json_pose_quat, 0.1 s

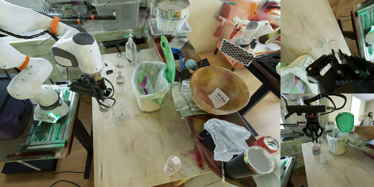R 363 -122 228, -1 -2 -100, -93 36 0, 19. Camera 528 -599 880, 4 60 -80, 100 -7 0
{"arm": {"position": [0.363, -0.122, 0.228], "rotation": [0.011, 0.564, -0.826, 0.004], "gripper": 0.019}}

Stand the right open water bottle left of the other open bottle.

{"arm": {"position": [0.357, -0.071, 0.229], "rotation": [0.003, 0.564, -0.826, -0.001], "gripper": 0.020}}
